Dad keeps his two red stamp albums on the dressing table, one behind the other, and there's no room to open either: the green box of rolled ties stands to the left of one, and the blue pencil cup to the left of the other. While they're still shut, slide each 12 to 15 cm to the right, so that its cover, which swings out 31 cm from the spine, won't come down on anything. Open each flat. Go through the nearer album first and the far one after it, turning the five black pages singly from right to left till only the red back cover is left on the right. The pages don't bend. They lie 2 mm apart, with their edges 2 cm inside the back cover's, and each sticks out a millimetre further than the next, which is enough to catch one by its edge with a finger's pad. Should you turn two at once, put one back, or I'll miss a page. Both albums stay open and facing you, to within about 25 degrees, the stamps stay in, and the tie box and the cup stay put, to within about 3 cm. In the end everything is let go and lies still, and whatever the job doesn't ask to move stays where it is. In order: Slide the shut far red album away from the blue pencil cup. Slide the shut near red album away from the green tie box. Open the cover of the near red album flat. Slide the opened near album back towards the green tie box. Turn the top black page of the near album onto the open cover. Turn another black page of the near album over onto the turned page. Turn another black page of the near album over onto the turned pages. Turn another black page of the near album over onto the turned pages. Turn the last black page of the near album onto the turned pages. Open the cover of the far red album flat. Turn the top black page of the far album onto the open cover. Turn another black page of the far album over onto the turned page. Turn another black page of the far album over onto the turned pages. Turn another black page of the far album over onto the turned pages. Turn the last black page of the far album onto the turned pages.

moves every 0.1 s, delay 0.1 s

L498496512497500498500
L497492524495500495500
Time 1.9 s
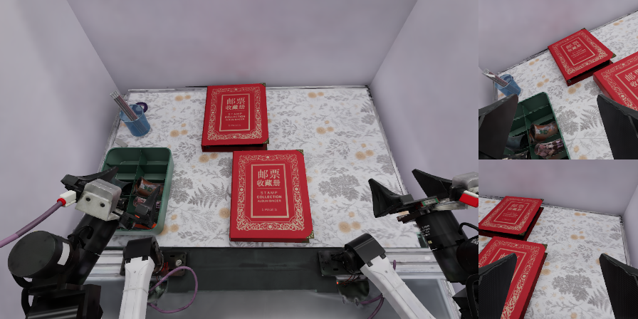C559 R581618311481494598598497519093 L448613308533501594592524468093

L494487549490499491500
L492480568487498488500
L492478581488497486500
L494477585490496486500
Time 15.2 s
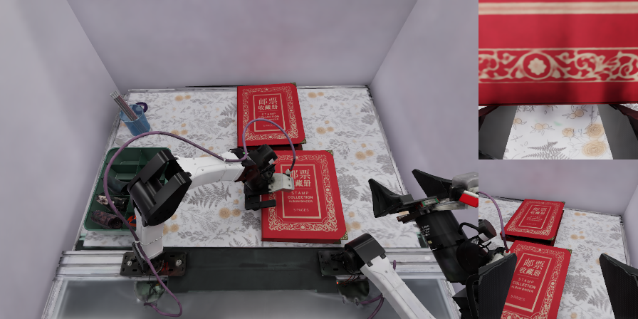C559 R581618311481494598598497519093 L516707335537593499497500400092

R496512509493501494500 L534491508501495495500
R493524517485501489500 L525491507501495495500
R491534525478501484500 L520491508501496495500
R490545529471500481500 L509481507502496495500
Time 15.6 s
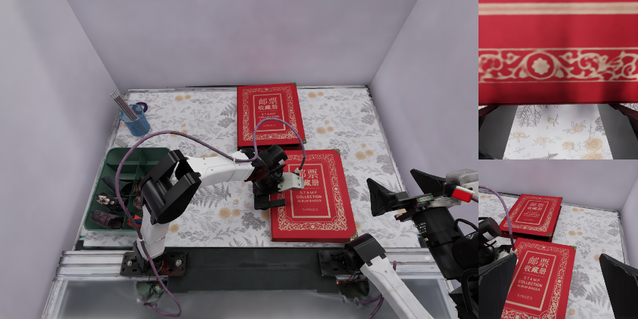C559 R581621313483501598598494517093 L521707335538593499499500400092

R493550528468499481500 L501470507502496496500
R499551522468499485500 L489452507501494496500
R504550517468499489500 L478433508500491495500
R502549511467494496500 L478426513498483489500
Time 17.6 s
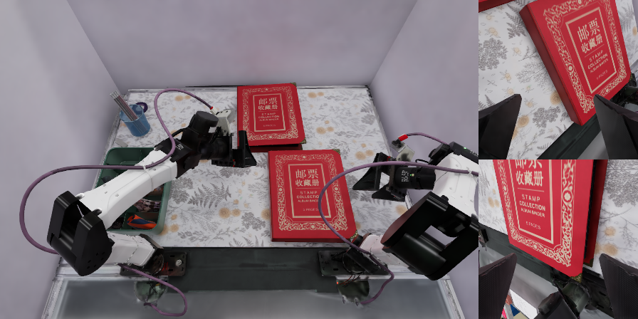C559 R591677326445574539579561497093 L503663349567562541574443465084

R492536502504499506500 L487455526493463476500
R495533504504500505500 L488461523495469479500
R497530504504500503500 L488467521497474483500
R497517504504500503500 L491475517499482487500
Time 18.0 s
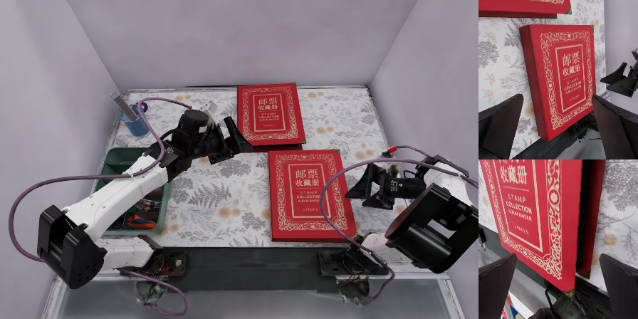C559 R589689325442572538577564497093 L500655353563555555570429492081

R497507503504500503500 L493480514501487491500
R496500502503500504500 L495482512503491493500
R493498500502500505500 L496483510504493494500
R492497498501500506500 L496483509504494495500
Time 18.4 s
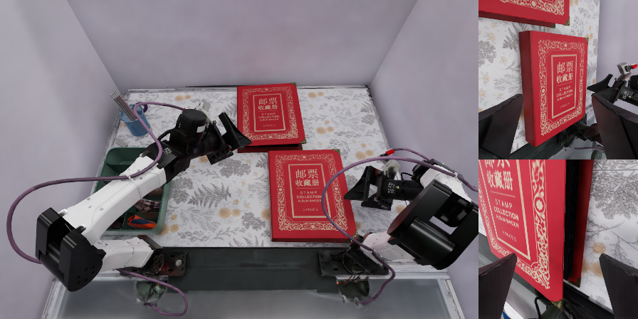C559 R590693327443572540578562499093 L499653354560554559567426501081

R491496498501500506500 L496483509505495495500
R492496497500500506500 L497485508505496496500
R493497497500500505500 L498488506504497497500
R494498497499500503500 L499494503
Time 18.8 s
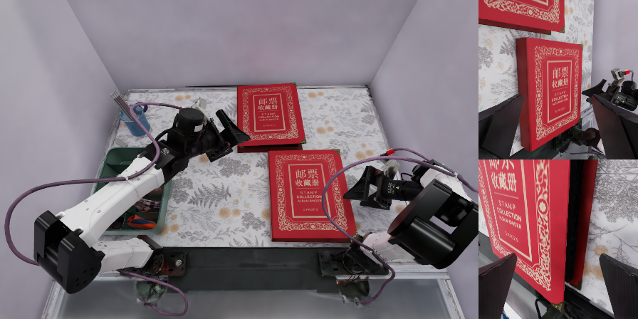C559 R589692327441570541577564500093 L499650356559550563564423501081

R496499497
R498499498
hold
hold
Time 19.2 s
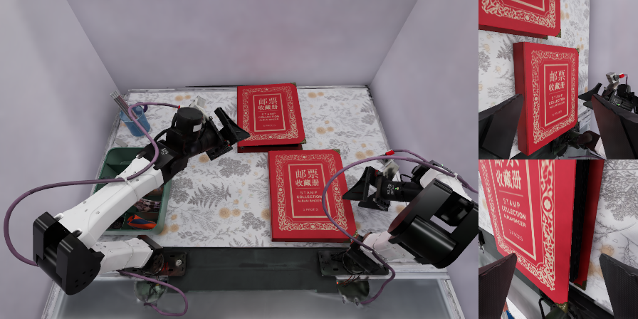C559 R588692326440569541575566499093 L498649357559549564563422501081

hold
hold
hold
hold
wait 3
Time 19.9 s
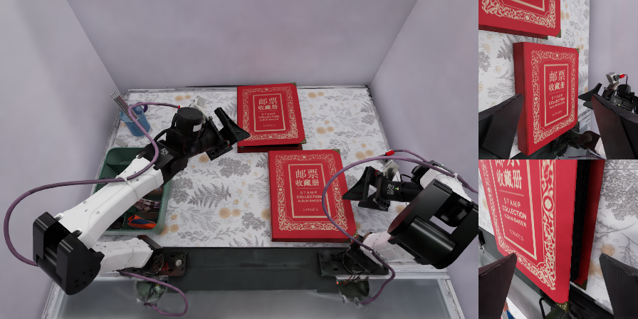C559 R588692326440569541575566499093 L498649357559549564563422501081

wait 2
R493503498 L495503499499501500500
R485505496500501500500 L489504499499502500500
R478506496 L490503498
R477505498500502500500 L496499496500503500500
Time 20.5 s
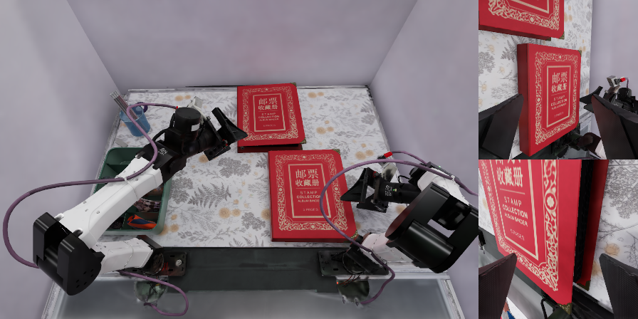C559 R585693325440569540575566499093 L496650358558550565563423503081

R480503502 L502497494501505500500
R482502505 L503498494501505501500
R485493506502503502500 L503498495501504501500
R486484507503504504500 L502498495501503501500
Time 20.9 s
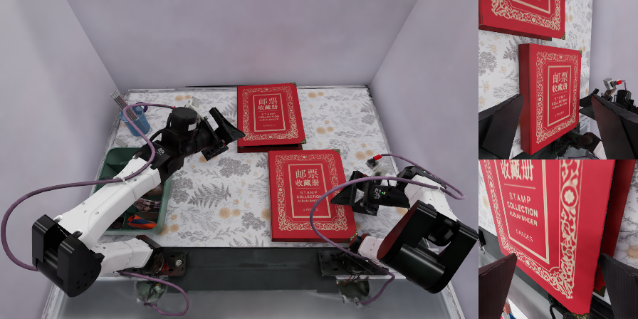C559 R578693323440570540575566498093 L495650358558549564563422503081

R487473508505505505500 L502498496
R485464508506505507500 L502498497
R477447509507505507500 L501498498
R469432510507506508500 L501498499
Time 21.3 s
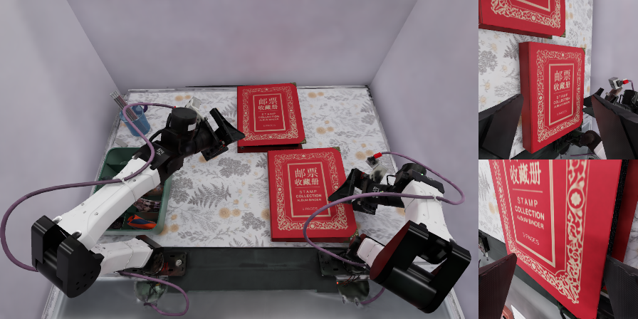C559 R576688324443569545576565497093 L495650357559550564563423501081

R457422510508506508500
R450420509507508508500
R444426509505510508493 L501498501
R443433513504513507493 L501498501
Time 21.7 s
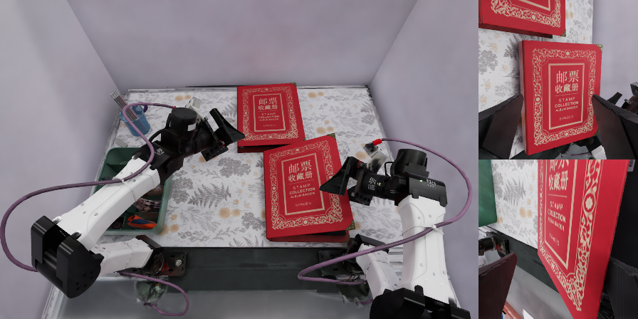C559 R562667324442562552575566505092 L495650357559550563564423501081

R442443519504518505490 L501498501
R441448527506522504495 L501498501
R437454535510526504492
R434456542513529505495 L501498501
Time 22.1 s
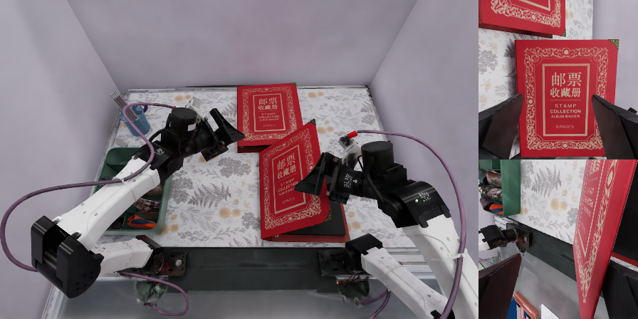C559 R540653319439562549574567508082 L495650357559550563564423501081

R429466547515530506494 L501498501
R426471547517530507500
R433473544518528509500 L500498501
R440471540518524511500
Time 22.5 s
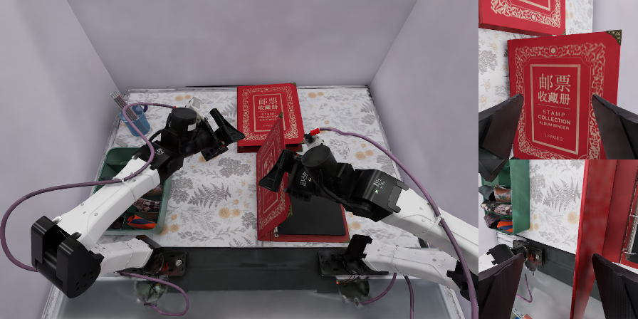C559 R517652322448563558578562502076 L495650357559550563564423501081

R463469535515520512500 L500498501
R481464529514516513500
R491465523511512512500
R494470519510509509500
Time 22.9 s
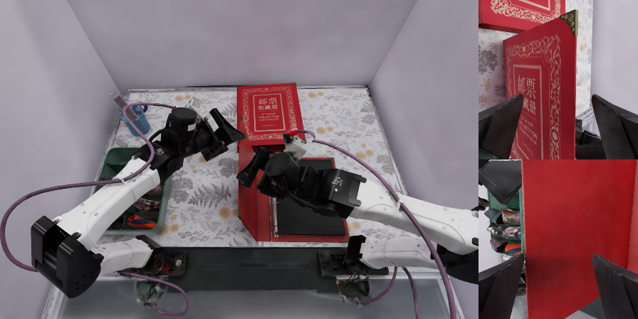C559 R507653328455558568578563498076 L495650357559550563564423501081

R507471516508507508500
R518469514508506508500
R543472510505505505500
R563479507503503501500
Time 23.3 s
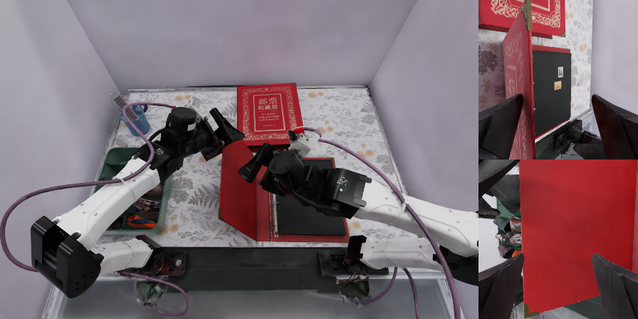C559 R509648330455553572574567497076 L495650357559550564564423501081

R575511500495498489500
R575542494487492479500
R568567488479487470507
R564577484475483467507
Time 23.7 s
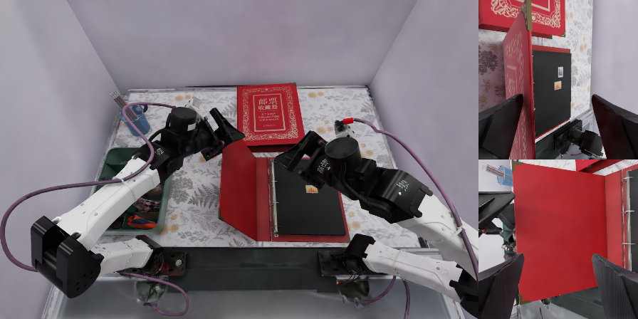C559 R533643332460554574574566491076 L495650357559550564564423501081

R562578480473480468509
R563573478473479469500
R563569479474478471507
R562567480474478472500
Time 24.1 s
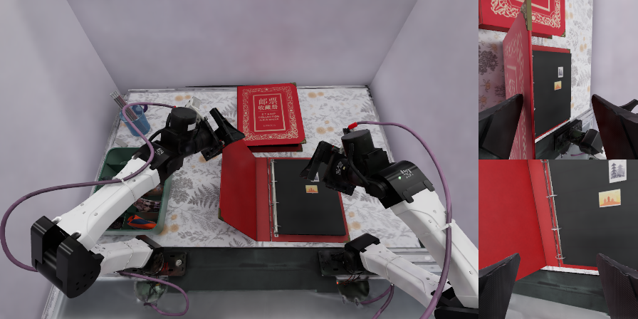C559 R555664330476580554591538483086 L495650357559550564564423501081

R555560482478479476505
R547552485482481480500
R531543489489484486500
R520536494494488491500
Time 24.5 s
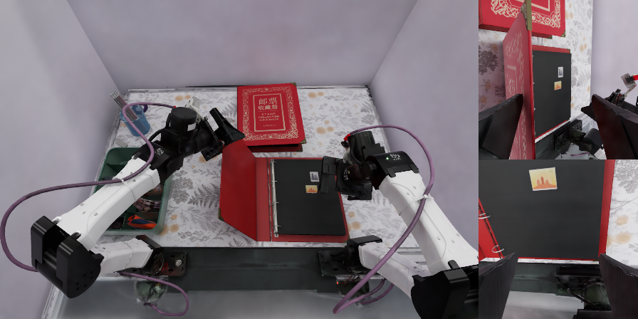C559 R572681325490595530598514489091 L495650357559550564564423501081

R511524499498491494500
R508515504500495496500
R506508506502497497500
R505506505501498497500
